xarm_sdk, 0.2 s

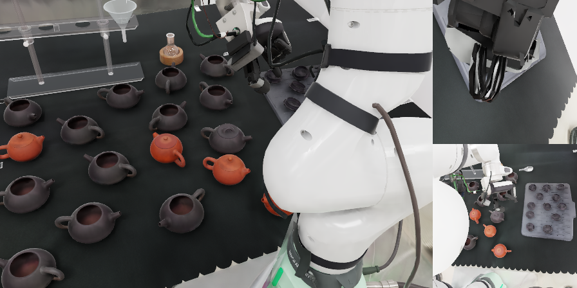R 425 -110 182, -49 -35 -80, 69 -72 -11, 67, tips -11 -85 261, -13 10 267, -38 -48 187, -55 -49 184, -73 -50 175. Camera -247 307 724, 66 -27 -70, -35 -94 4
arm.set_servo_cartesian([425.4, -109.6, 181.9, -172.1, 36.5, 48.4])
arm.set_gripper_position(605)
arm.move_thumb(-11.4, -84.9, 260.8)
arm.move_index(-12.9, 9.8, 266.9)
arm.move_middle(-37.7, -48.3, 187.5)
arm.move_ring(-55.5, -48.7, 183.6)
arm.move_little(-73.4, -50.3, 174.9)

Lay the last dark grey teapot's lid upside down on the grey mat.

arm.set_servo_cartesian([469.1, -57.3, 160.1, -175.1, 49.2, 33.9])
arm.set_gripper_position(653)
arm.move_thumb(-11.5, -84.5, 260.8)
arm.move_index(-13.0, 9.3, 267.0)
